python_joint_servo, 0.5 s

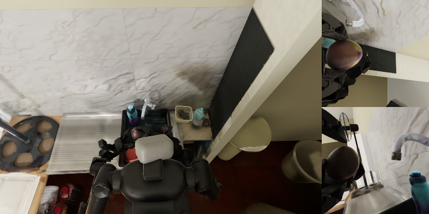R joints 6 -22 28 -144 -132 13 -37, 299 116 339, 38 93 0, -22 9 -97, 92. L joints 34 21 11 -137 50 6 -56, 297 92 337, 38 -83 42, -93 -33 19, 68. Camera -158 -23 1375, 52 -2 -85, -4 -100 1
right.servo_j([0.110, -0.388, 0.493, -2.514, -2.308, 0.232, -0.645])
right.gripper.move(0.092)
left.servo_j([0.589, 0.358, 0.186, -2.393, 0.871, 0.101, -0.977])
left.gripper.move(0.068)

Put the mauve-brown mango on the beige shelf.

right.servo_j([0.108, -0.387, 0.495, -2.511, -2.307, 0.228, -0.649])
right.gripper.move(0.067)
left.servo_j([0.590, 0.366, 0.184, -2.393, 0.876, 0.095, -0.970])
left.gripper.move(0.061)
